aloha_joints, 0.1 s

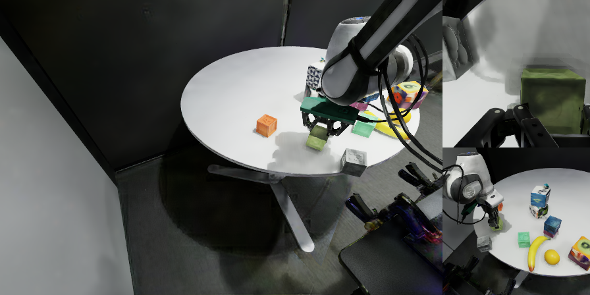R joints 18 24 -8 -137 13 161 59, 489 68 37, 0 0 -100, 86 51 0, 46. Camera 142 548 542, 66 -25 -71, -43 -90 -8
[0.320, 0.428, -0.148, -2.390, 0.232, 2.807, 1.023, 0.52]

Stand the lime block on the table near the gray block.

[0.343, 0.452, -0.166, -2.351, 0.220, 2.787, 1.069, 0.07]
